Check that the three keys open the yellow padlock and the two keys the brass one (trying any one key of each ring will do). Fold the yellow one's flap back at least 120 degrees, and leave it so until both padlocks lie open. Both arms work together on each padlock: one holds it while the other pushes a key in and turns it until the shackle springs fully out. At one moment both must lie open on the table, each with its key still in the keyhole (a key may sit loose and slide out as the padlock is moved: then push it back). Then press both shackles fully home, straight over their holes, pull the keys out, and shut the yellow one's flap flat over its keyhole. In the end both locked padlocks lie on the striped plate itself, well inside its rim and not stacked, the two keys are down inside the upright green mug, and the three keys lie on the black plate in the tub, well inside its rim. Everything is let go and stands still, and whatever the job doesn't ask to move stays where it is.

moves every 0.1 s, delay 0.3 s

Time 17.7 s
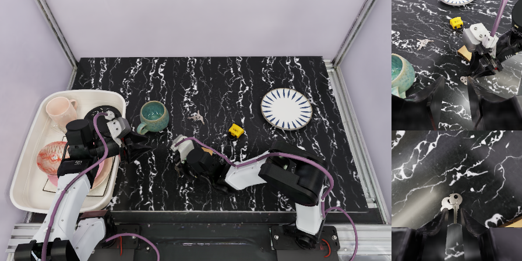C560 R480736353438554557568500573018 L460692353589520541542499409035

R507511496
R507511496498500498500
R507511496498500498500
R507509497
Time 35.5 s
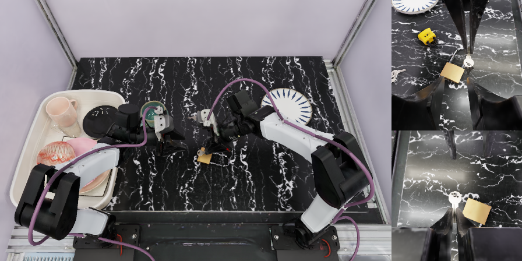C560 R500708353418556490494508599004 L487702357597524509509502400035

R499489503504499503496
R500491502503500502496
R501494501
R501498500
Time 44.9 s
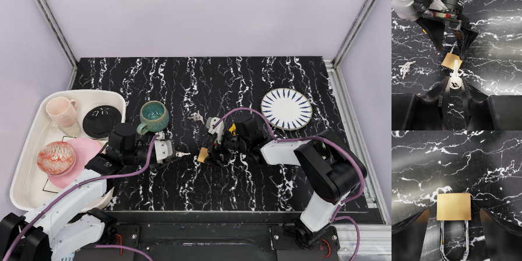C560 R504728363418550527533502594073 L484700346592533522513527405019

L500497501
R496505500 L500497501
R493510501500500501500 L500498501
R491513501501500502500 L500497501
R491515503 L500498501
R493511504 L500498501
R494507506502501503500 L500498501
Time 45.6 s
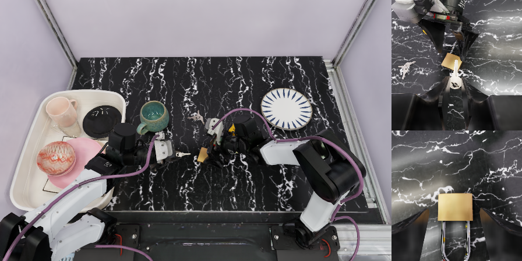C560 R503730362418551526532502595073 L484700346592533522513527405019

R496506506502502502500
R497508505
R498510503
R498508503
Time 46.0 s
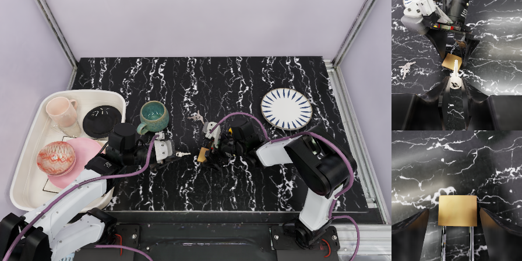C560 R501734362417550525531502595073 L484699346592533522513527405019

R499505504
R499502505
R499501505
R499501504
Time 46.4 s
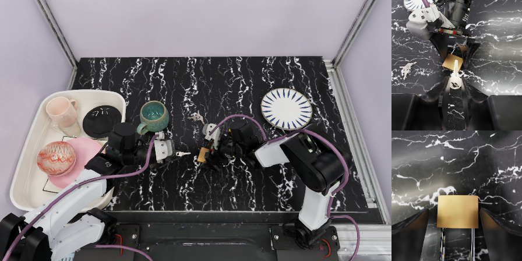C560 R501736362417550525530502595073 L484699346592533522513528405019

R499502504
R500502504
R500502502
hold
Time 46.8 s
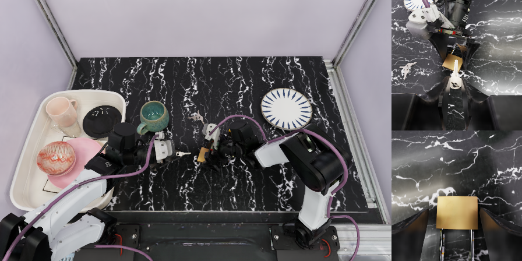C560 R501736362417549526530501595073 L484699346592533522513528405019

hold
hold
R500500500500499500460
R500500499500499500460
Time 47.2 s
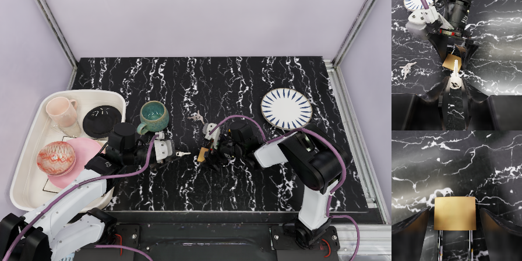C560 R501736363417549528532501595073 L484699346592533522513528405019

R500500499500499500460
R500500500500499500460
R500500500500499500460
R500500500500499500460
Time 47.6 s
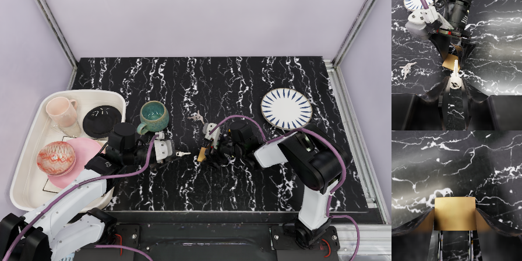C560 R501736363417549528533501595057 L484699346592533522513528405019

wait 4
R500488499 L498501504496501498490
R500476499 L496502508491502497490
R500462498499498500490 L494502513486504494490
R499448499500497501490 L492504516481505492490
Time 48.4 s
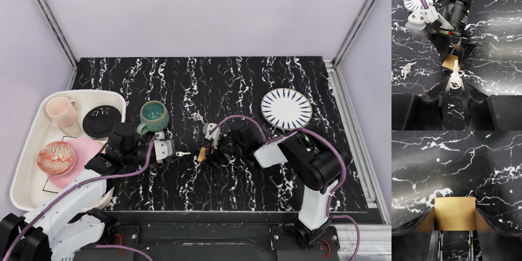C560 R501736363417549528533501595057 L484699346592532522513528405019

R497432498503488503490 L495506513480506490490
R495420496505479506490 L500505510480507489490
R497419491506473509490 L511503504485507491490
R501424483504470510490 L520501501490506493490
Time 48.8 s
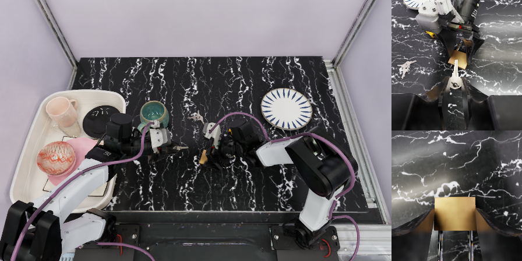C560 R502733360419554523531506595057 L482699352593531518514517402019

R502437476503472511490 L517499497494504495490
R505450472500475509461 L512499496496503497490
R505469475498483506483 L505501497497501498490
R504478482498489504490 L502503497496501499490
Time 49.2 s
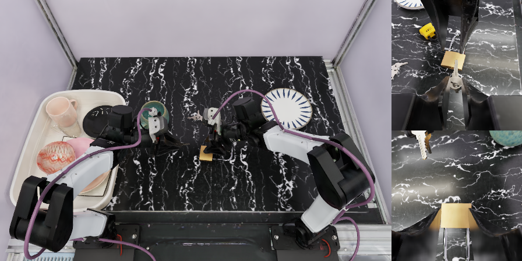C560 R501713361412547508511503599027 L484700355596526511511503401019

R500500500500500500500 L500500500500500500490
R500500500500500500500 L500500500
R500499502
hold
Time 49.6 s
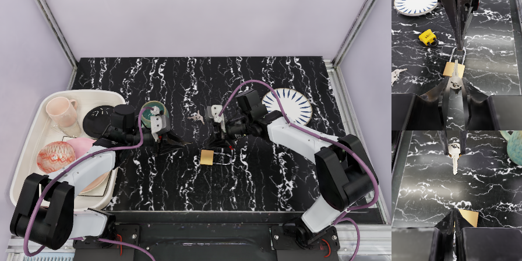C560 R502706356410543493495505600000 L486699355597524510510503401019

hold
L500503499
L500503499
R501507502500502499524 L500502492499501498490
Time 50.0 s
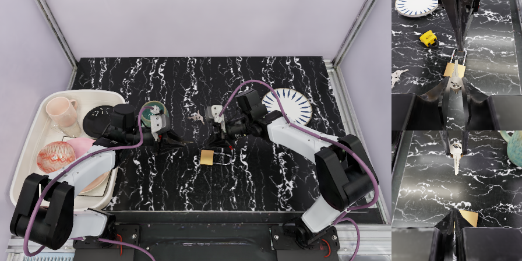C560 R501706356410543493495504600000 L486698356597523511510504401019

R502514504500504498524 L500501486500501496490
R503523507500506497540 L500501480500502495490
R504531509500508496534 L500502474500503494490
R504534511500510496540 L500502478499503495490
R504532512501510496529 L501502485499502497490
R503524512502509497516 L500504491
